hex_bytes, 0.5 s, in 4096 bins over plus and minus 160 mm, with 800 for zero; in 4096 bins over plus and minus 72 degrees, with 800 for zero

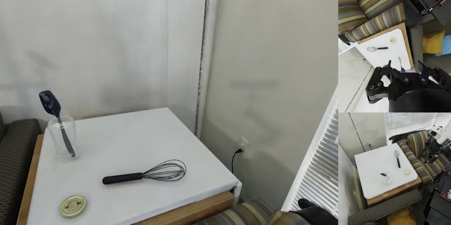R -328 118 309, 9 95 31, -99 11 -4, 87. Camera 492, 2 45 89, 100 -4 0

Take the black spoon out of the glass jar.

55A804A6974778567B017
